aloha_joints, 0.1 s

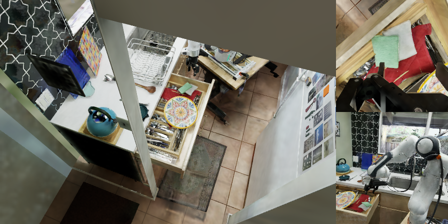R joints 4 -13 -1 -151 22 148 -4, 461 50 270, 18 20 -96, 17 96 23, 76. Camera 1392 833 1693, -34 -39 -86, -75 66 -1
[0.069, -0.230, -0.016, -2.629, 0.383, 2.580, -0.074, 0.86]

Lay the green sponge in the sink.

[0.098, -0.077, -0.039, -2.573, 0.489, 2.706, -0.196, 0.86]
